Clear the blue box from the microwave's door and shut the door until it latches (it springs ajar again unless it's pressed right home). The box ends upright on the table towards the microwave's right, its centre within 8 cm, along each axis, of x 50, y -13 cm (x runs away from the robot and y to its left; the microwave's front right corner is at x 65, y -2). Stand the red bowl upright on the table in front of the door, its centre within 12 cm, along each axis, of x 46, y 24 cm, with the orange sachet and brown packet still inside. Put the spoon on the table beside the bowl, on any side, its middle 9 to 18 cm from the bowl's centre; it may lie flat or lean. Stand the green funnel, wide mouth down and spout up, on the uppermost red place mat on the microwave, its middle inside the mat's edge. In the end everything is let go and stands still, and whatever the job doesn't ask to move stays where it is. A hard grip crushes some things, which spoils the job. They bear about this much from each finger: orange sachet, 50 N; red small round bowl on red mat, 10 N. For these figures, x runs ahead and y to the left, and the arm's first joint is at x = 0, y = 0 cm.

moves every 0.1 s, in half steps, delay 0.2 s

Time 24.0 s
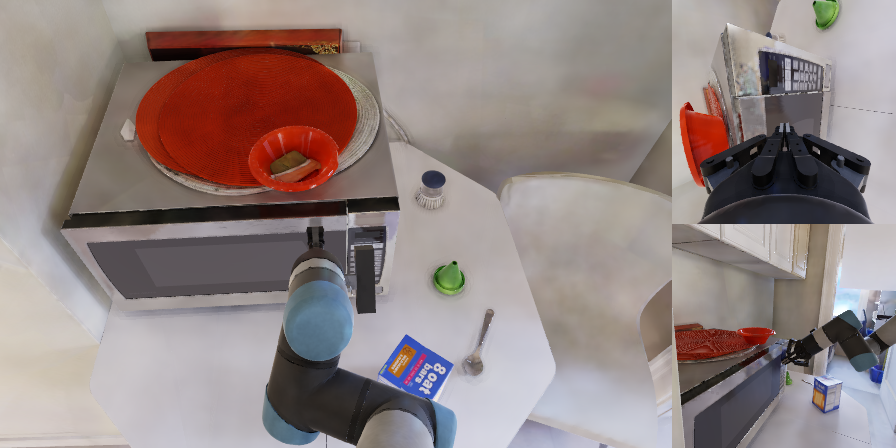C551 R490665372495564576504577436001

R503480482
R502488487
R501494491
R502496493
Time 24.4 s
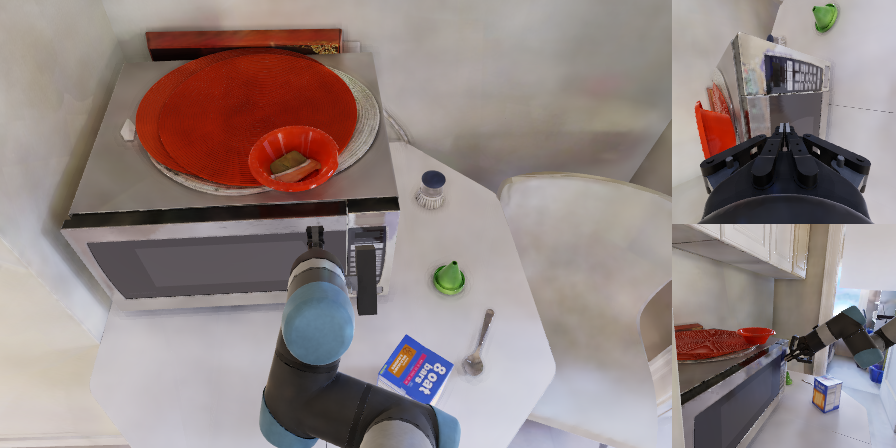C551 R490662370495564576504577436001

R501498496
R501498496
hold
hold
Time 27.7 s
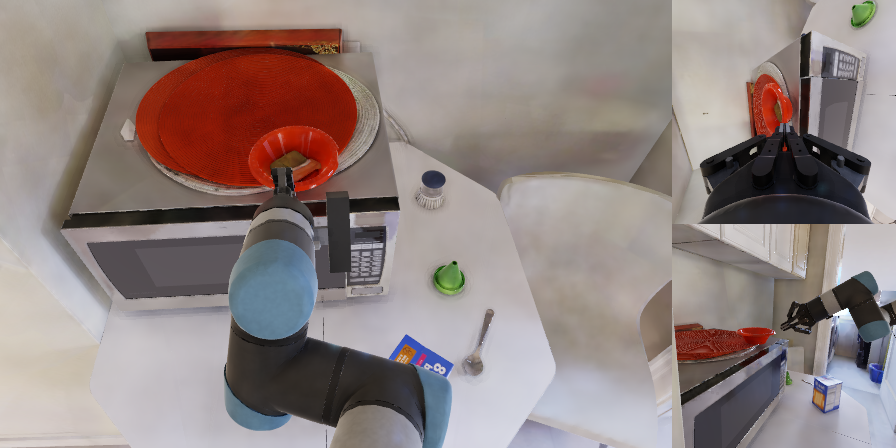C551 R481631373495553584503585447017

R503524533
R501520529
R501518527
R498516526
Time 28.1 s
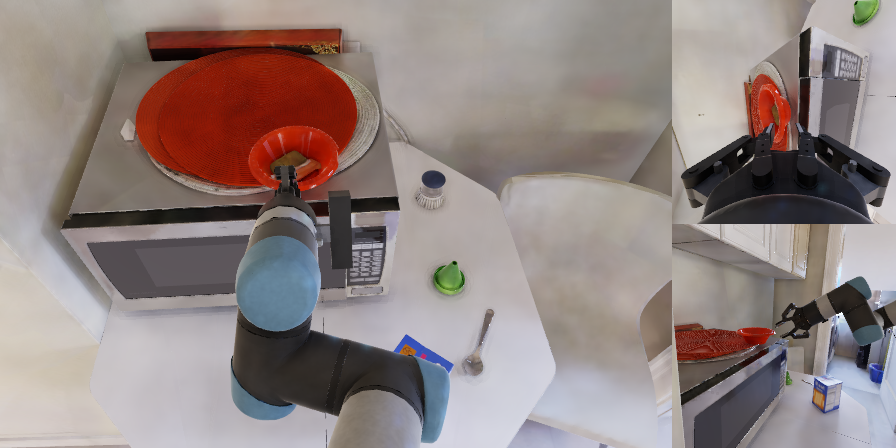C551 R481635376495553584503585447033

R498514526
R497512524
R497512524
R497510522
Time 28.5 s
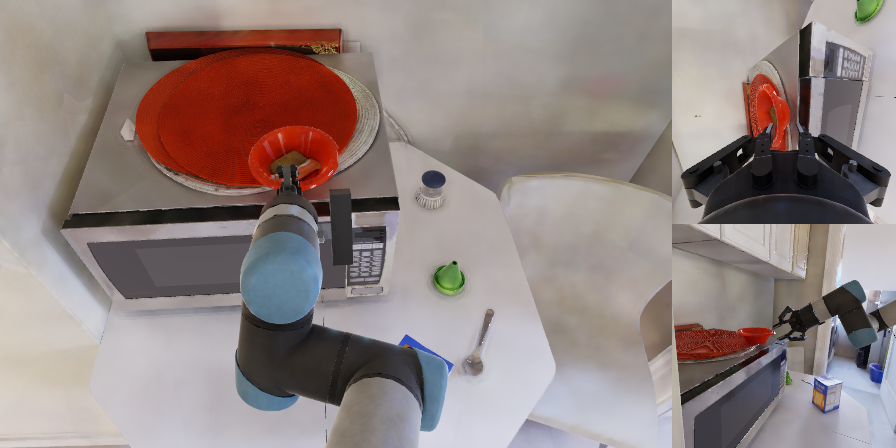C551 R481637379495554584503584447033

R497508518
R497506516
R497506516
R496504514
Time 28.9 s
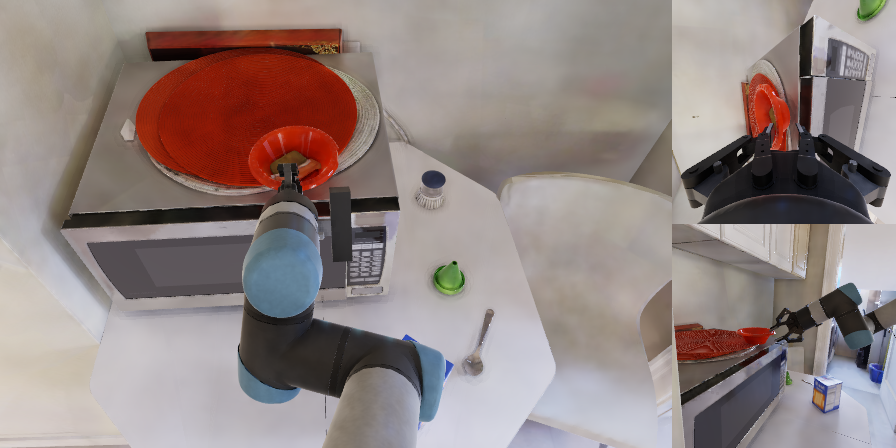C551 R481639381495554584503584447033

R496504514
R498504513
R497502511
R497502511
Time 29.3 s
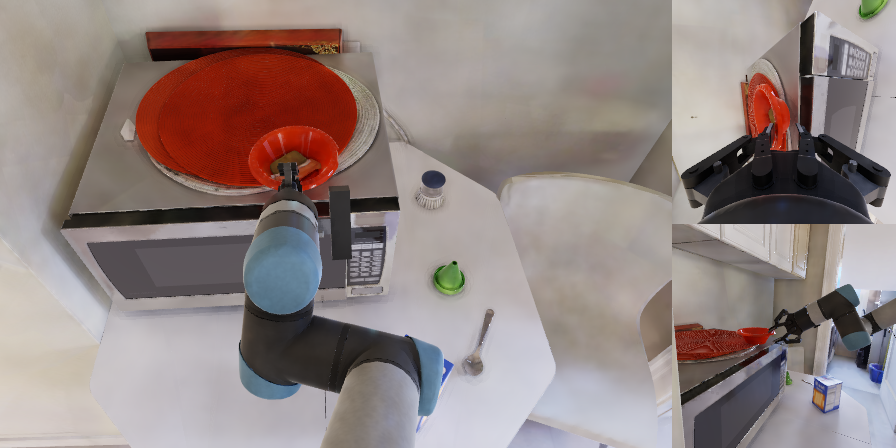C551 R481640383495554584503584447033

R497502511
R497502509
R497502509
R499502509
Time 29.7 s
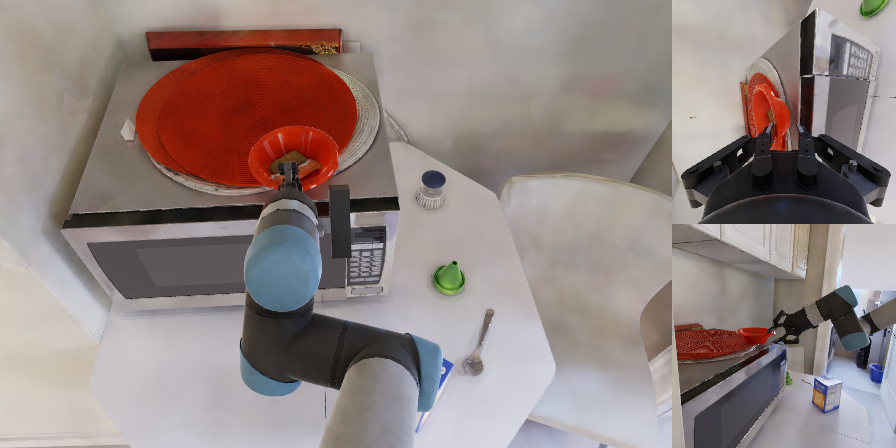C551 R481640384495554584503584447033

R499500509
R499500509
R497500509
R497502509
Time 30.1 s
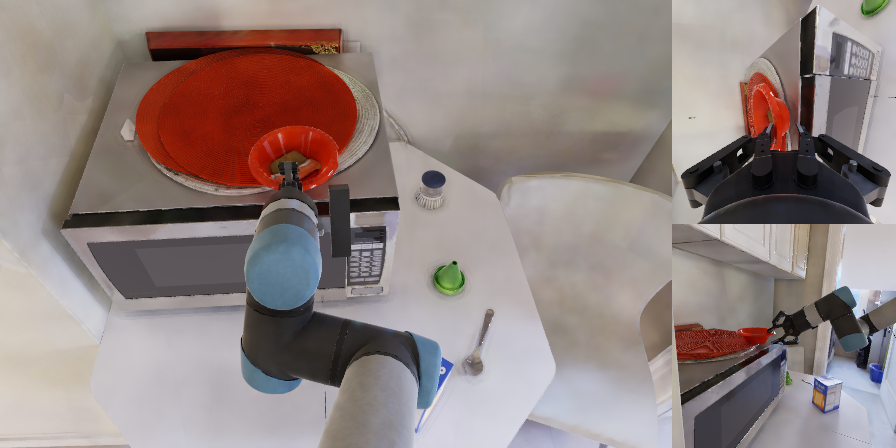C551 R481641385495554584503584447033

R497502509
R497500509
R498500507
R497498505
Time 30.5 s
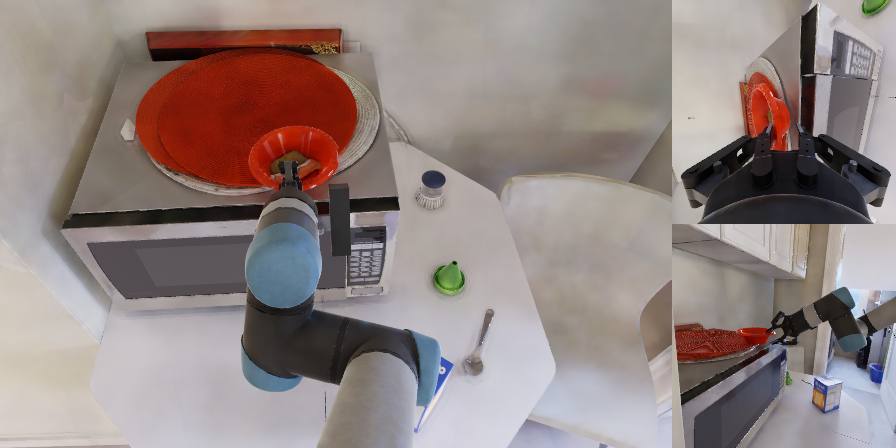C551 R481642386495554584503584447033

R499498504
R499496503
R499496503
hold
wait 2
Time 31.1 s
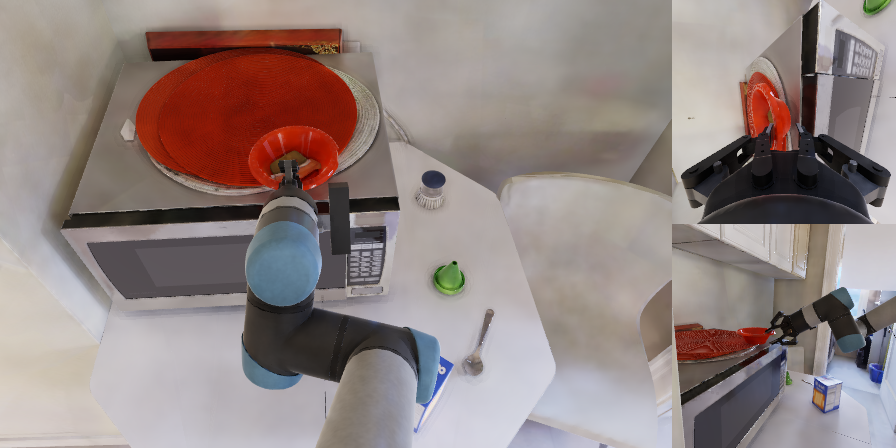C551 R481641386495553584503585447033

hold
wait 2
R500502500500500500483
R500502500500500500483
R500502500500500500483
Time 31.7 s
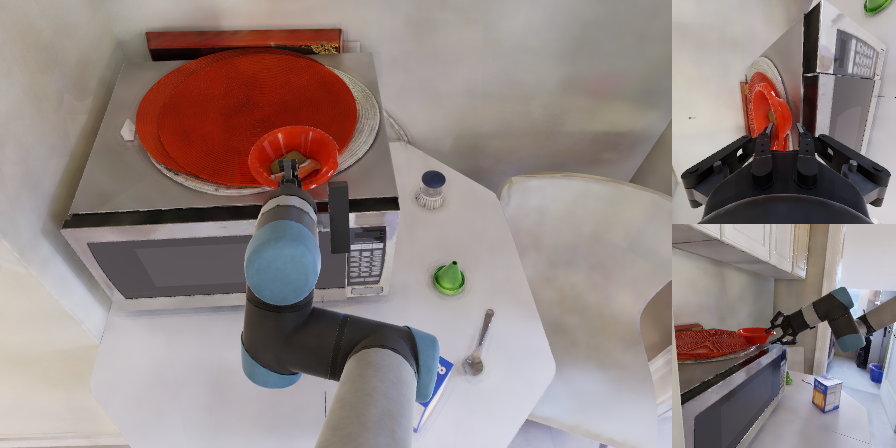C551 R481641386495553585503585447033

hold
hold
hold
R499500503
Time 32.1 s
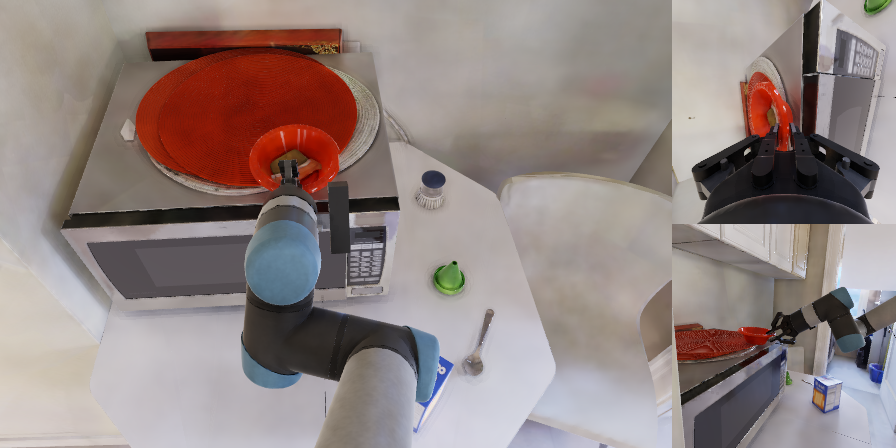C551 R481641386495553584503585447016

R500500506
R499500511
R499500515
R499498517
R499498517
R499492515
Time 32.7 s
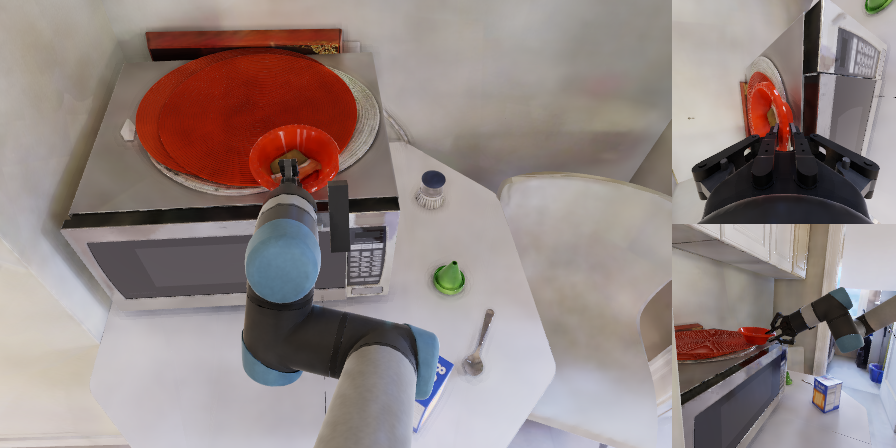C551 R481642388495553584503585447016

R498488513
R499476509
R500466506
R499458504
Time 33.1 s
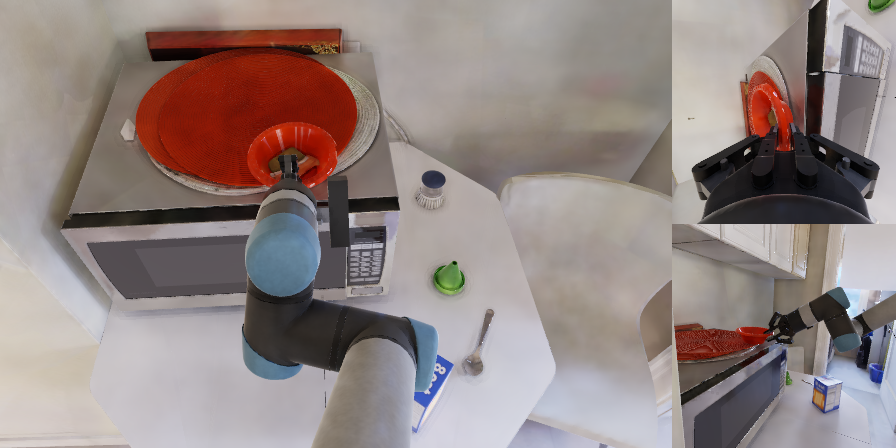C551 R480641389495553584503585447016

R501456502
R500464500
R500472500
R500480500
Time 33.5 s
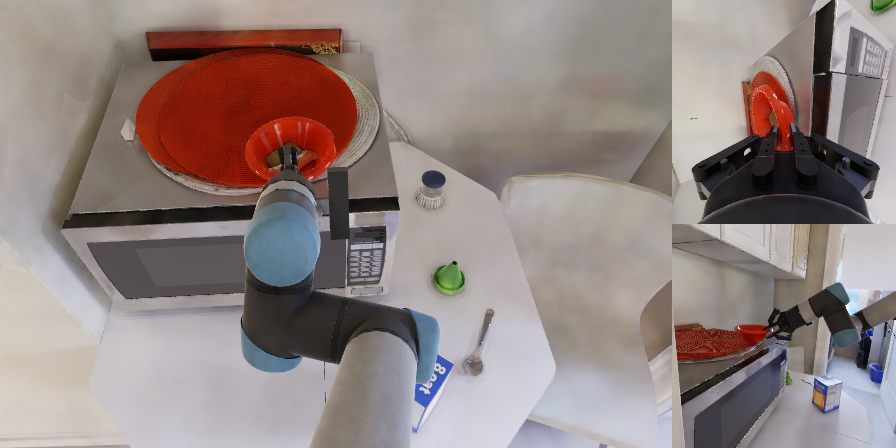C551 R481637390495554584503584446016

R500486500
R500488500
R500490500
R500490500
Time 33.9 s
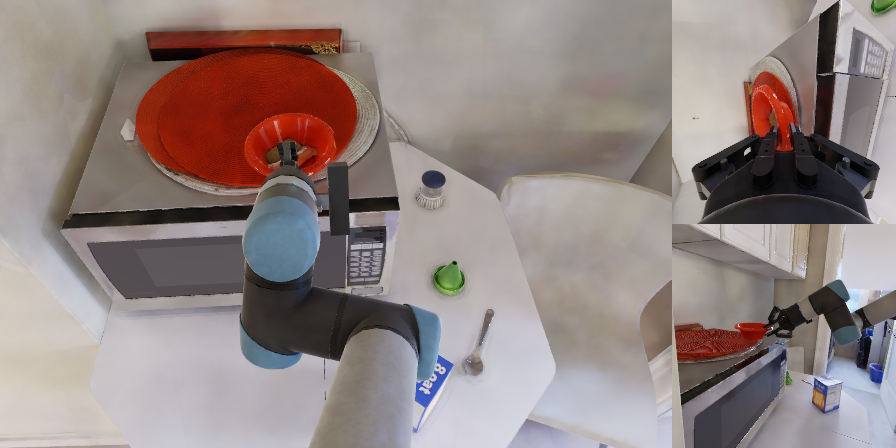C551 R481636390495554584503584446016

R500492500
R500496500
hold
hold
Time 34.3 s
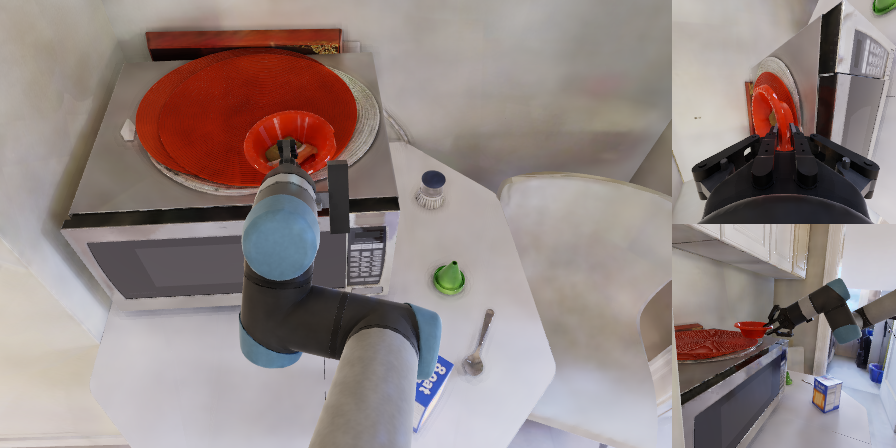C551 R481635390495553584503585447016

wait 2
R478504480497492499500
R425508428494472496500
R354518355489444493500
R290530277489416491500
R318528302489426493500
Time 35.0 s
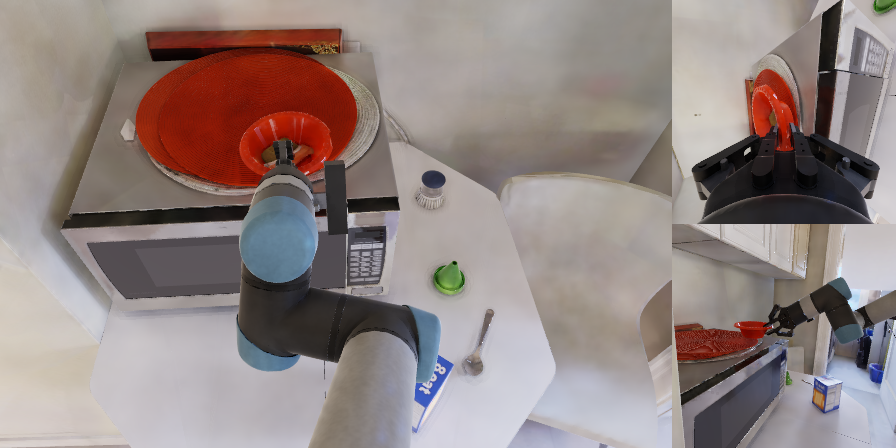C551 R476635385490554583507584446016

R364524347492444496500
R355532325496438499500
R349536308498436501500
R374532338498446501500
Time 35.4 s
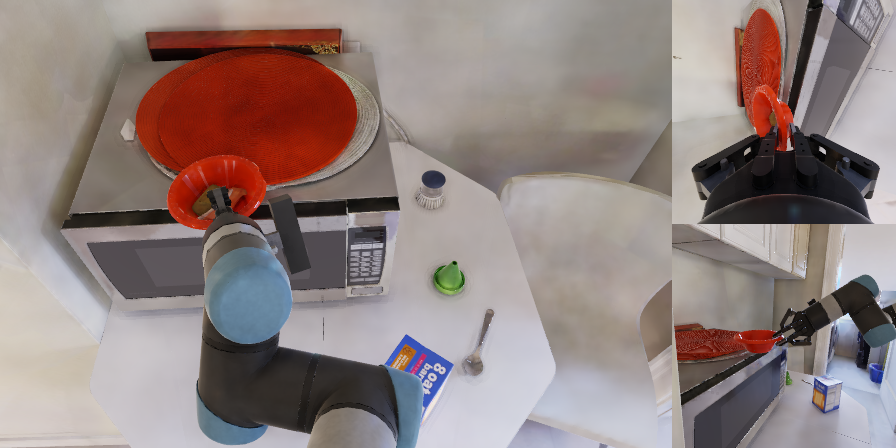C551 R455637363468558575526581448016

R392530355501452502500
R430522403501468502500
R456516439501480502500
R476512466500490500500
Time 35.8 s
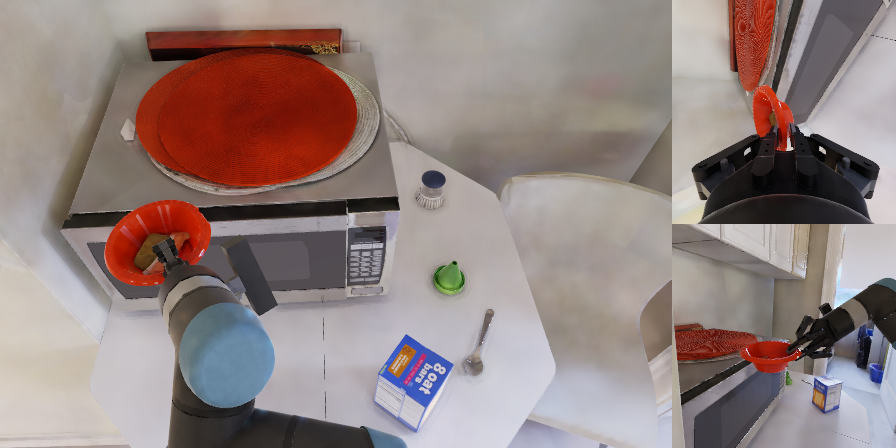C551 R440640344452558566536582455016

R487510481
R494508489
R496508493
R499506496
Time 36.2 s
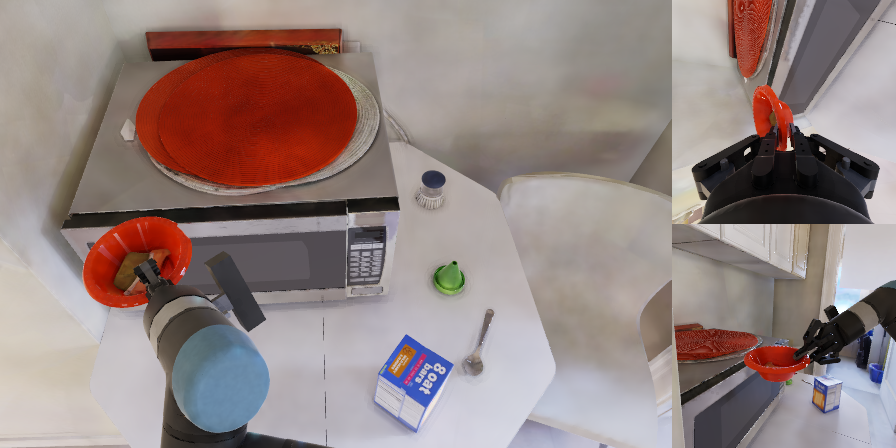C551 R437641340449558564538582457016

R499504498
hold
hold
hold
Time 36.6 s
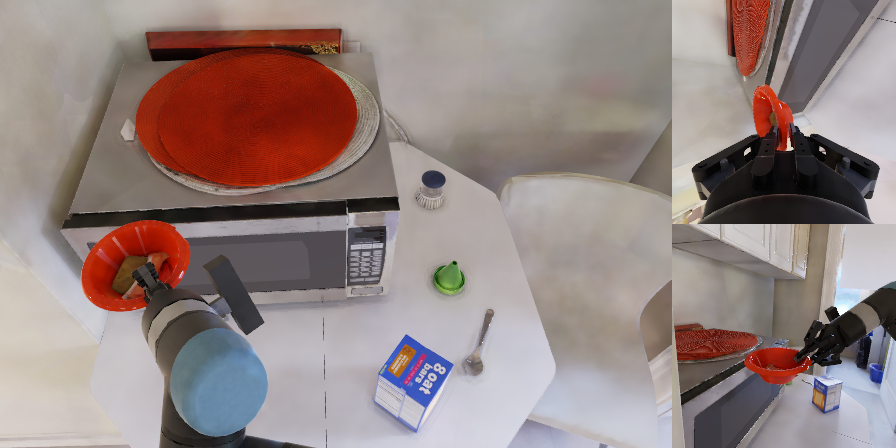C551 R437642339449558564538582457016

R504508505
R513534513497496499500
R527572523494490496500
R542618532493486492500
R558662535491480491500
R572700533491476491500
